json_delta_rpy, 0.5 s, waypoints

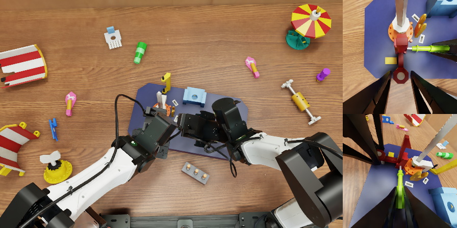R 284 -2 44, 31 74 -60, 95 -20 25, 14. L 246 83 55, 42 -9 -90, -20 -98 0, 39. Camera 30 36 886, 33 -1 -94, -2 -100 0

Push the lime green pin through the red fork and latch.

{"right": {"position": {"x": 1.3, "y": 2.7, "z": 0.3}, "rotation": {"roll": 3.3, "pitch": -1.1, "yaw": 1.5}, "grip": 0.13}, "left": {"position": {"x": -7.9, "y": 2.6, "z": 10.6}, "rotation": {"roll": 0.3, "pitch": 0.3, "yaw": 0.5}, "grip": 0.44}}
